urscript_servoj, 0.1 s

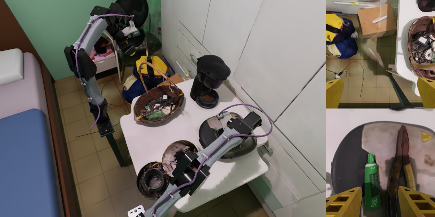R joints 13 136 133 -67 -25 -66, 507 -123 146, 22 48 -85, 97 -15 17, 43. L joints 41 91 108 -87 18 36, 274 483 299, 46 -1 -89, 2 -100 2, 93. Camera 43 -401 959, 26 53 -81, 90 -44 0
servoj([0.2242, 2.3698, 2.3286, -1.1660, -0.4282, -1.1598]) # right
rq_move(138) # right
servoj([0.7107, 1.5827, 1.8937, -1.5177, 0.3099, 0.6282]) # left
rq_move(0) # left

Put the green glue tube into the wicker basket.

servoj([0.2307, 2.3916, 2.3544, -1.2134, -0.4655, -1.1679]) # right
rq_move(140) # right
